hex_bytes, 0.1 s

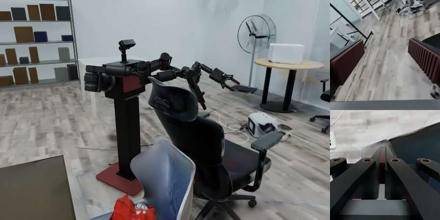R 307 646 1821, 45 86 22, 37 5 -93, 0. L 546 486 1853, 77 41 -49, -64 52 -57, 70. Camera 1393, 0 34 94, 100 0 0

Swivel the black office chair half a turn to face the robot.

8D87D08767C78CE81AFFF8008008008008008002DE
